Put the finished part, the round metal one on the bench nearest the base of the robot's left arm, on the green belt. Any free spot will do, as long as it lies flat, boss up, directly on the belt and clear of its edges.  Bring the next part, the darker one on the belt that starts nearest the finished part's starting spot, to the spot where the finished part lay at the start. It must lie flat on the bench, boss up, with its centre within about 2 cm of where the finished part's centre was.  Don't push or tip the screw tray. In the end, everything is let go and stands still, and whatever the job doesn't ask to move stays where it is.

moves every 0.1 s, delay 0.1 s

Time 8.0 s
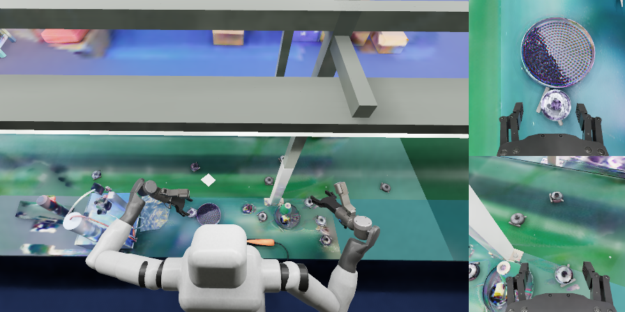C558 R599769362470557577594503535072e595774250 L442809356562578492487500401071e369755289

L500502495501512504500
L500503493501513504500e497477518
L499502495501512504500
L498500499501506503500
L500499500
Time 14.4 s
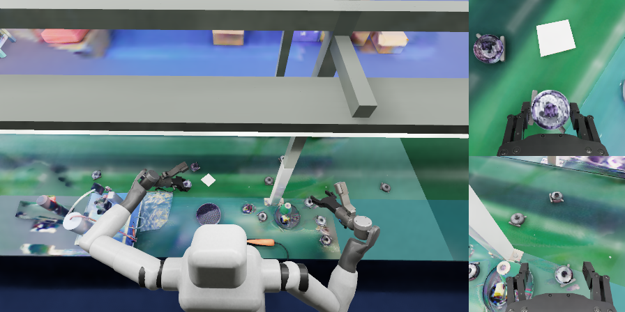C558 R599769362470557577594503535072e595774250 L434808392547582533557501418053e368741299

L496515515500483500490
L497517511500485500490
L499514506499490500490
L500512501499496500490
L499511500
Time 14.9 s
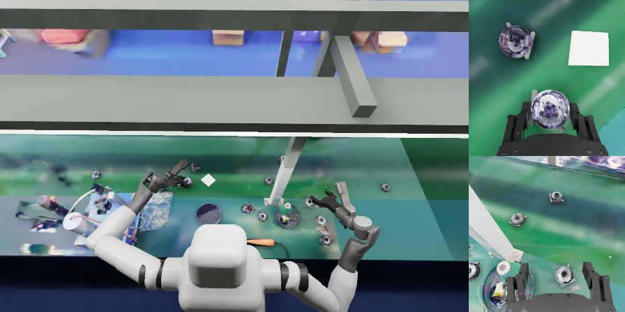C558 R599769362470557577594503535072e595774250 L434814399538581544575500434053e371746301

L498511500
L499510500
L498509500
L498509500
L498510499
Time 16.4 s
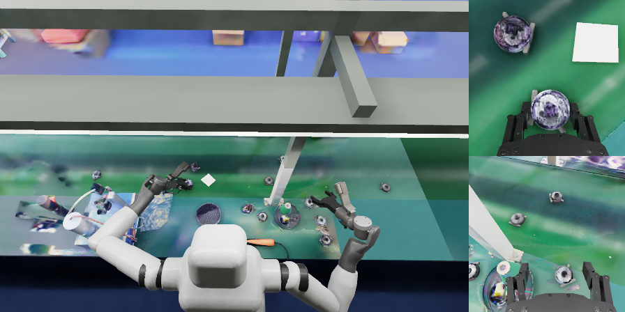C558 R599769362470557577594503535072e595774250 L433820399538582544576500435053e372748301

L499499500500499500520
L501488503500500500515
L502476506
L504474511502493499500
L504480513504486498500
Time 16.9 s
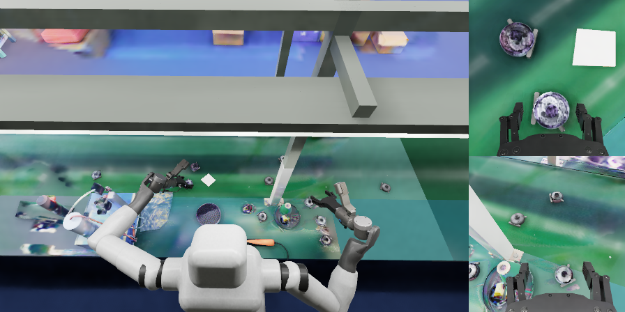C558 R599769362470557577594503535072e595774250 L433815401536582545578501437071e372748302

L506488511504484497500
L506492511503483497500
L506494512504483498500
L507494513504483498500
L508495513504483498500
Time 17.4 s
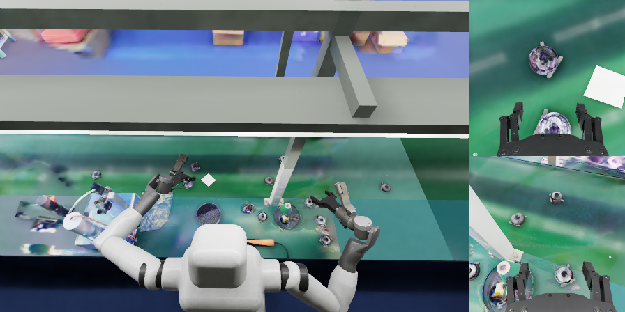C558 R599769362470557577594503535072e595774250 L435810408522576561593501464071e375755302

L508496514504483498500
L509498514504483498500
L508499514505483499500e526526510
L507500514504483499500e529526511
L507502514504483499500
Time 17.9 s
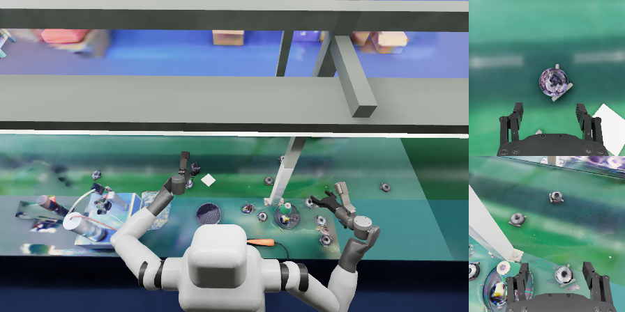C558 R599769362470557577594503535072e595774250 L437808416501570571600502496071e385765307

L505501509502490499500
L506502507502492499500
L501501509503489500500
L505502508502490500500
L503501505501494500500
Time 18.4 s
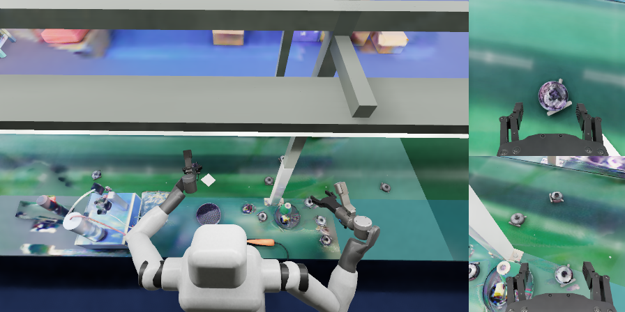C558 R599769362470557577594503535072e595774250 L439809421486567573598501518071e396772311

L503500505501495500500
L501500506502493501500
L503501507502492501500
L503502507502492500500
L503501506501494500500e518507504
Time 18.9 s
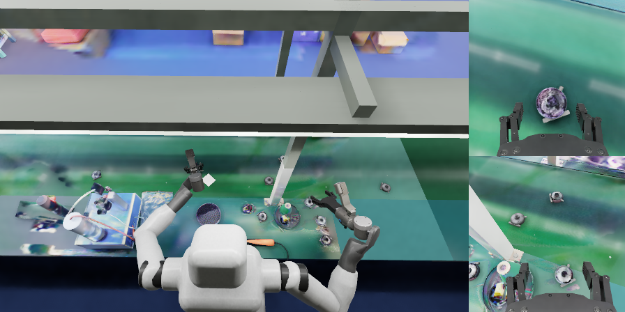C558 R599769362470557577594503535072e595774250 L440809424476564573595501531071e403774314

L502500502e511506501
hold
hold
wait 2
L498506507
L496511512
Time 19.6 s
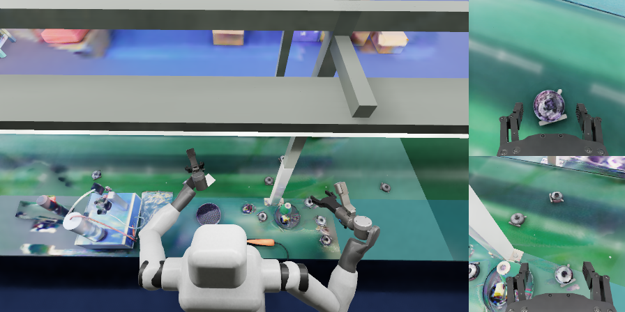C558 R599769362470557577594503535072e595774250 L440811425473564572594501534071e408776315

L496509510
L499509505
L501509503
L500510501
L500509500e504506496
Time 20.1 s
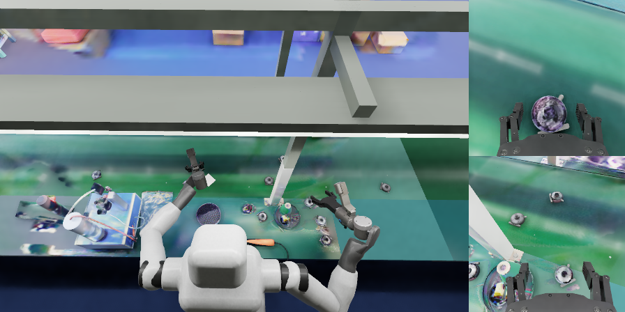C558 R599769362470557577594503535072e595774250 L439815428473564572594501534071e409776316

L500506500e505506496
L502506500
L501507500
L500508500
L500507500
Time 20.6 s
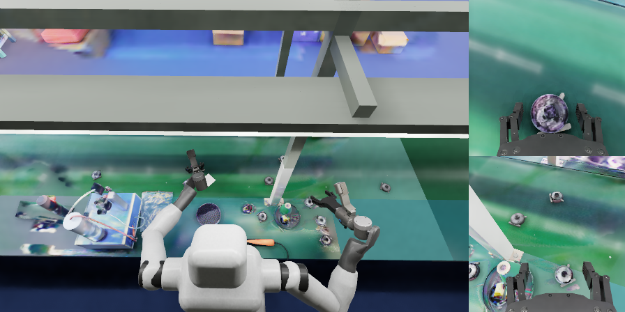C558 R599769362470557577594503535072e595774250 L439819428473564572594501534071e410777315

L501503500
hold
hold
hold
L501501500501501500464
L501500500500501500464
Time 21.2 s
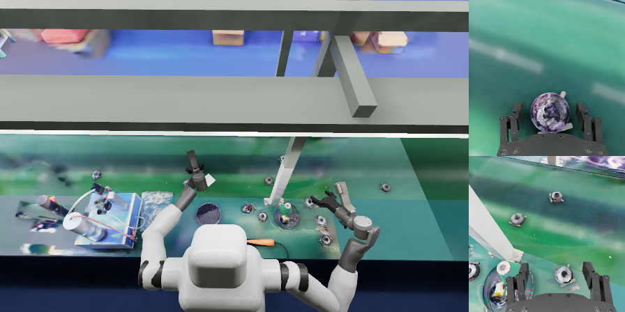C558 R599769362470557577594503535072e595774250 L439819428474564573594501534060e410777315

L499500500500500500476
L499500501500500500485
L499500501500500500485
L500500500500500500485
L500487500
L500474500
L501466494
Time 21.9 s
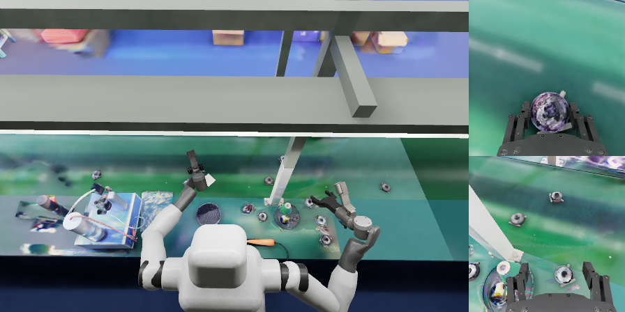C558 R599769362470557577594503535072e595774250 L439817428473564572594501534051e410777314

L502468487
L502483490e501506493
L501495497e504506495
L502502498
hold
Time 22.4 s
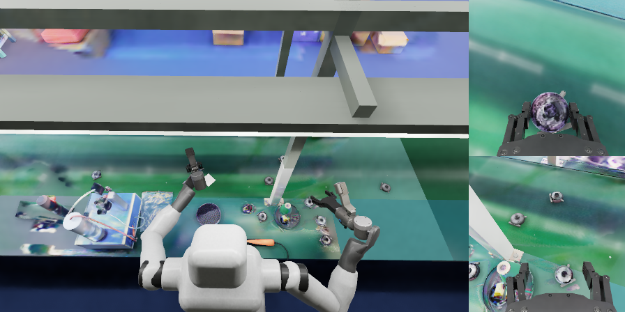C558 R599769362470557577594503535072e595774250 L439808424473564572594501534051e408778313

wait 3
L501497487500507500490
L502494474500513500490
L498495467500515500490
L499496466500516500490
L497497466500515501490e466496464
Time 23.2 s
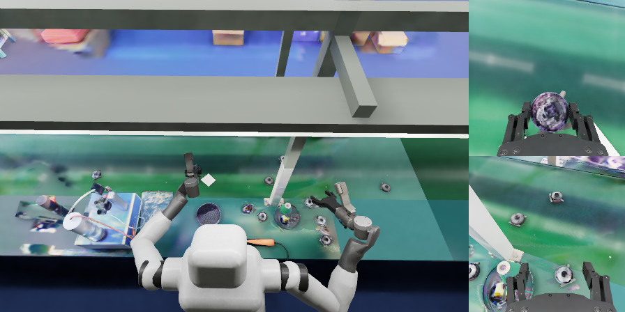C558 R599769362470557577594503535072e595774250 L440805413490564576599500513051e396777303

L497498465500515501490e468493464
L498499465500516500490
L497499465500516500490
L497500465500515501490
L497500465500515501490
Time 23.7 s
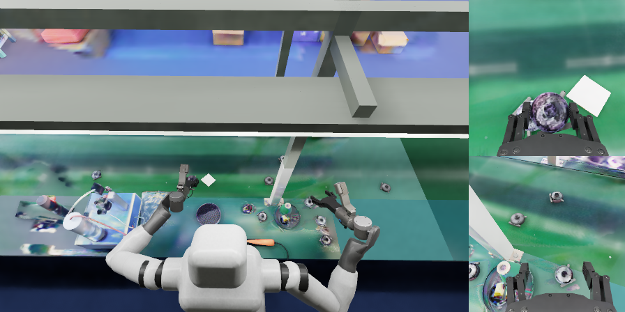C558 R599769362470557577594503535072e595774250 L440804397511564577599500486051e379770288

L498501465500515501490
L498501465500515501490
L499502464499516501490
L499502465500516501490e481452479
L499502465500515501490e485448484
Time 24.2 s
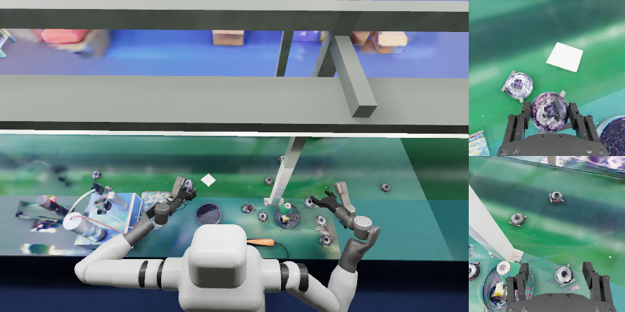C558 R599769362470557577594503535072e595774250 L440804378534563570590500456051e364745276

L501504464499515501490
L501505465499516502490
L501506464499516502490
L503506464499516501490
L503507464499516501490
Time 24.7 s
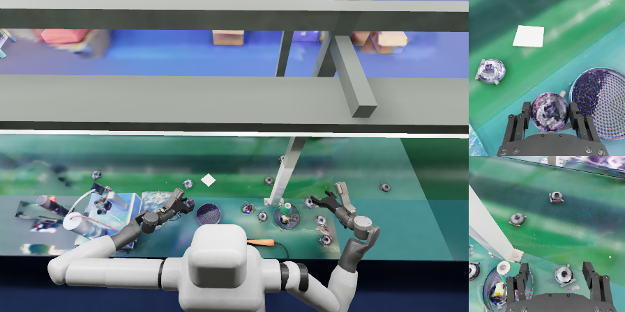C558 R599769362470557577594503535072e595774250 L442805360553563557573501432051e361720274

L504507465499515501490
L505507465499515501490
L508507466499515501490
L508508467499514501490
L511510469499508500490
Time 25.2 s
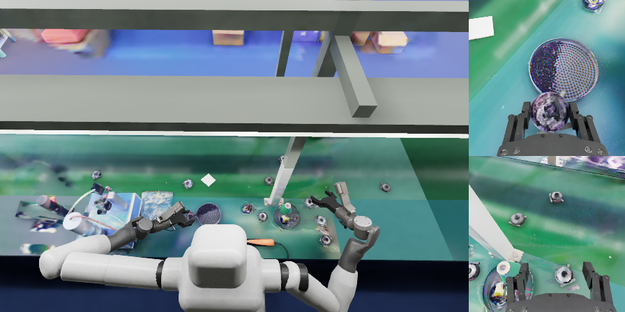C558 R599769362470557577594503535072e595774250 L446807343566564540551501414051e362708276

L512511471
L509507482
L509508486
L510511488
L511511486
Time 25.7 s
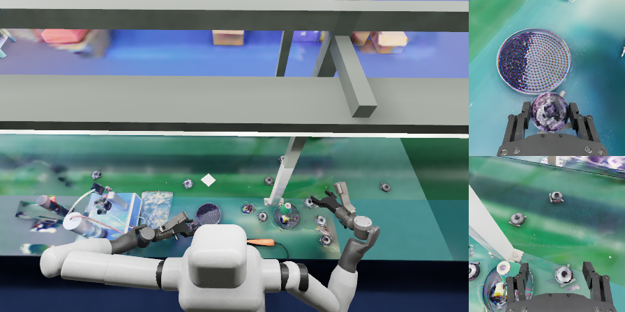C558 R599769362470557577594503535072e595774250 L450812334567564539549502413051e362709276

L507507491
L503508497
L501510500
L500510501
L500508501
